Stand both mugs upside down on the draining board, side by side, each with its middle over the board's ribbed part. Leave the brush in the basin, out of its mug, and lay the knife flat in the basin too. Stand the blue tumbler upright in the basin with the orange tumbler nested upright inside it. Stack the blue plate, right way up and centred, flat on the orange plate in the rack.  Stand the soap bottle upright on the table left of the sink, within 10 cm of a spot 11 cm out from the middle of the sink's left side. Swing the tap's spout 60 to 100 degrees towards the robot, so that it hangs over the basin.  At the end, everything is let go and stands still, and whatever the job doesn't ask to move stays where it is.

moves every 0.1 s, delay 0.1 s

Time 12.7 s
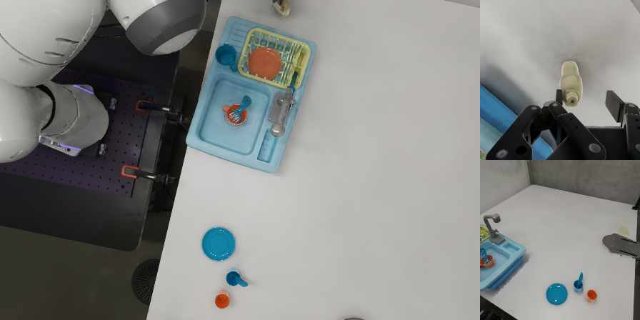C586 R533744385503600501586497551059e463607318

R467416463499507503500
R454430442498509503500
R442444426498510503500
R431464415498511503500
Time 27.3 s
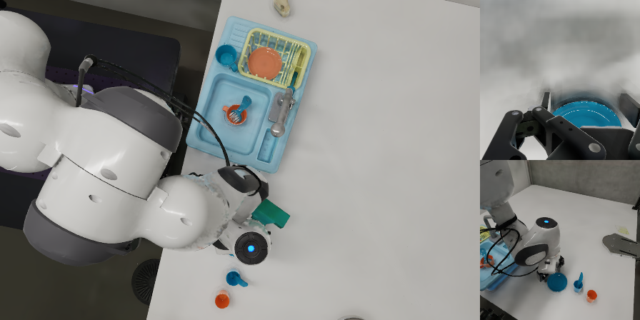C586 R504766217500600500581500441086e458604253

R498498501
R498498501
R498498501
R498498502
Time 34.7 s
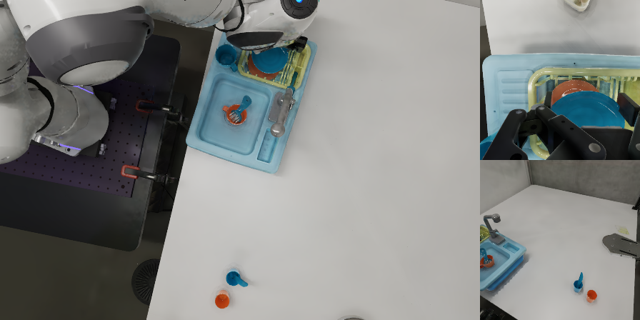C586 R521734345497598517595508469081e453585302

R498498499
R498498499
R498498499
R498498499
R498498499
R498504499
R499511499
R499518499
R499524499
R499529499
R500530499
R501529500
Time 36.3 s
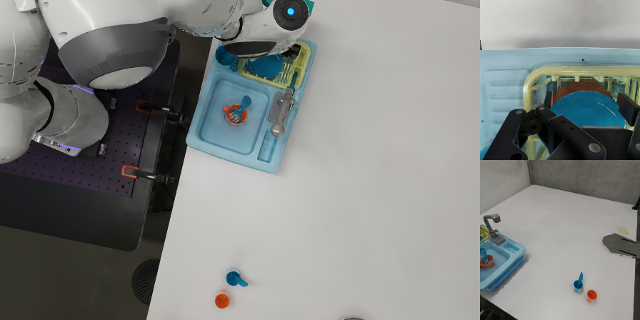C586 R519745345497598517594509468081e458590303

R504513502
R504509502
R505507502
R505506502
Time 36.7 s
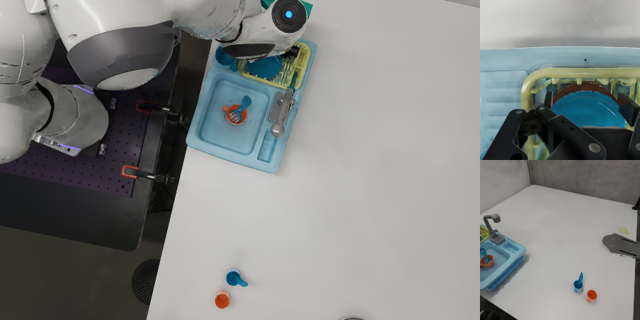C586 R518747345497598517594509468081e459592303

R504507501
R503507501
R502506501
R502503500
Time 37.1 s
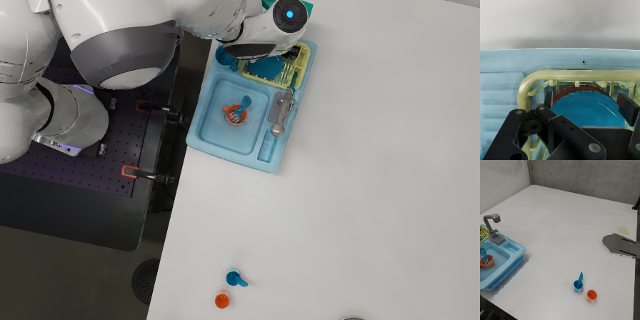C586 R519748345497598517595508469081e460593303

R501501500
hold
hold
R499498500
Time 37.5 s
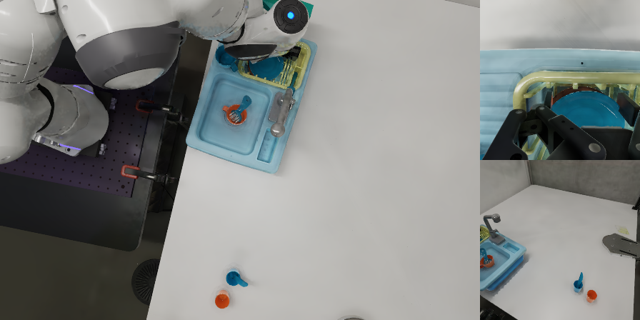C586 R520749345497598517595508469081e460594304

R499498500
R499498500
R499498500
R499498500
R499498500
R499498500
R499498500500500501514
R499498500500500501508
R499498500500500501508
R499498500
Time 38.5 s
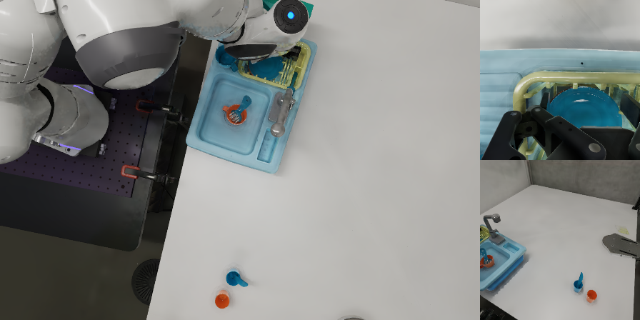C586 R520749345497598517595508469088e460594304

R497490498
R494482497
R493466495498498500500
R490453494496496499500
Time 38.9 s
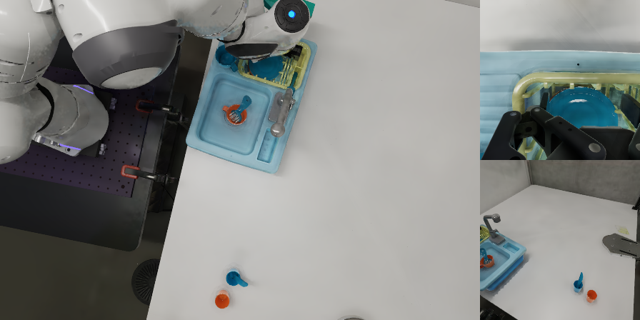C586 R521747345498598517595507469089e459592304

R485441494488491495500
R480435494480487492500
R466438496470482489500
R455444499464479487500
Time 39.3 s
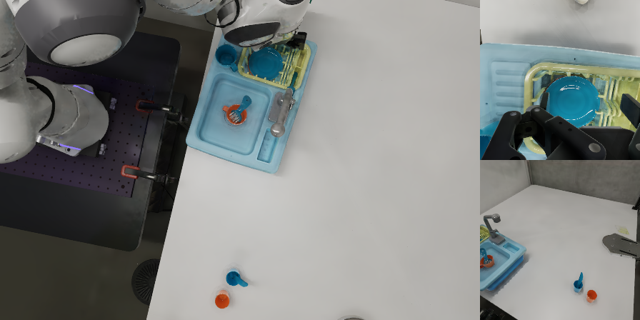C586 R521732344503600506598498479089e448582308

R443458498460477488500
R438471494459477489500
R439482490457478491490
R444488487456478492490
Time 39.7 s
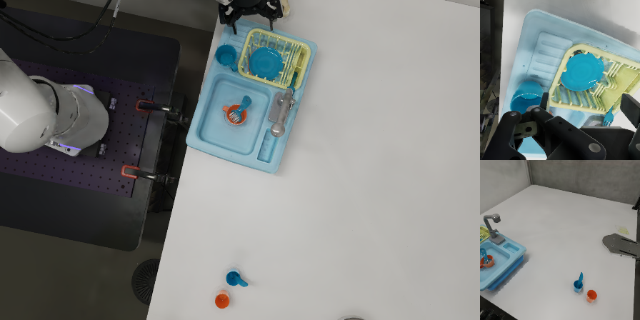C586 R504719346517593468598485508087e429573320

R451495487457480494493
R458499490457481495500e476522553
R474510493465485497500e485529554
R490518497473489497500
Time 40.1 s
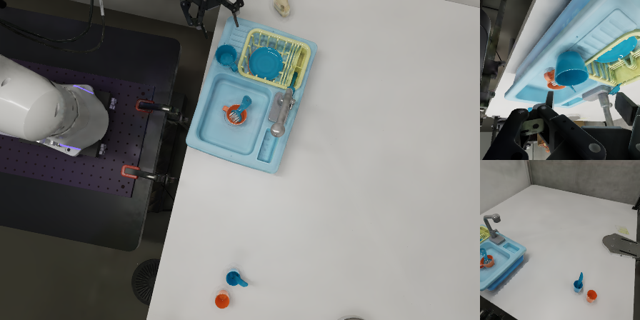C586 R485716343530571437594491534078e420574329

R506517498483493497500
R515513497490497497500
R518506497495498497500
R516501499497498497500
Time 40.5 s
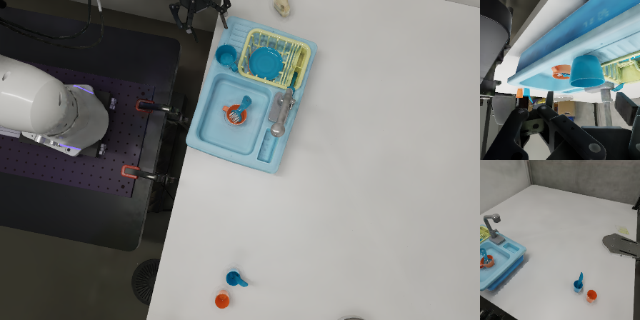C586 R481720343534560428591497541078e417580339

R513499500498498497500
R511500501498498498500
R508501500
R505503500
